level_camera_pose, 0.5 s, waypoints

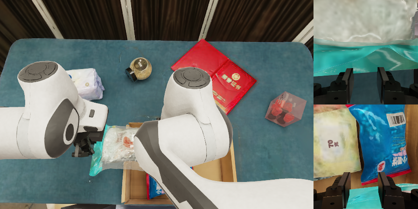R 44 672 105, -7 96 -26, -7 -26 -96, 30. L -198 665 115, 5 97 -25, -7 -25 -97, 26. Camera 849, 0 94 35, 100 0 0
R511668276493596474493474404030 L450666279505597475493475403026

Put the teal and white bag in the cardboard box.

R529666276492596472498472404030 L476666278505596473497473404026
